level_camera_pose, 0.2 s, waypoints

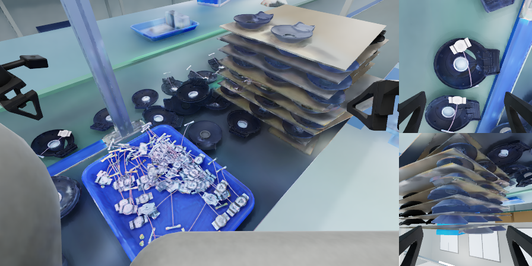R 302 204 261, -5 63 77, -100 -4 -3, 89. L -446 328 404, 8 99 13, 83 0 -56, 84. Base. Camera 466, 0 72 70, 100 0 0
R575551315495563577400496497089 L389582351508599513583500444084 B500500500

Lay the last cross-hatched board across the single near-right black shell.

L389580351506599510581501442085
